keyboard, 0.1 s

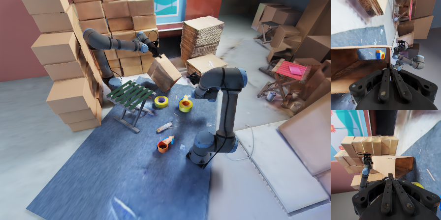R 209 771 1190, -74 17 65, 13 99 -11, 0. L -46 685 1391, 65 48 -58, 37 -87 -31, 3. Camera 1034, 0 71 70, 100 0 0

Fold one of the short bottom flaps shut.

R> x1 L> a1 x1
